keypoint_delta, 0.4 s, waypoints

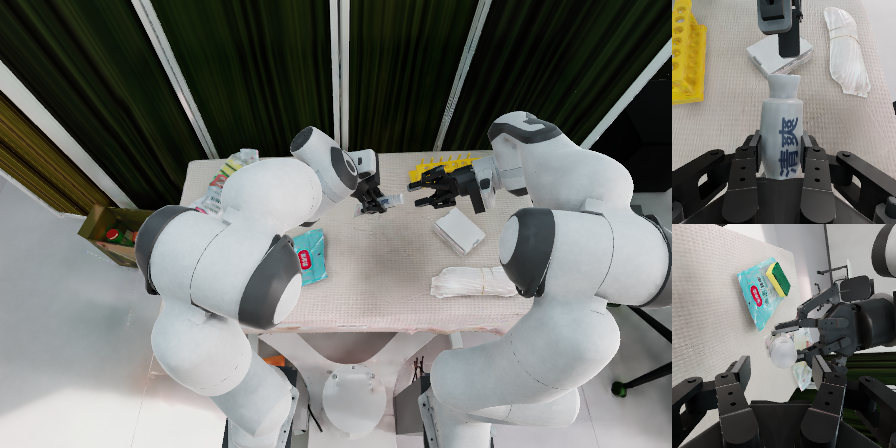R 208 855 572, -90 43 -4, -43 -88 18, 56. L 115 892 573, 60 80 1, 0 1 -100, 31. Camera 1098, -1 87 49, 100 1 0

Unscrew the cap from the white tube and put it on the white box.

R489507495494493504502502513 L500500502500500529499502468
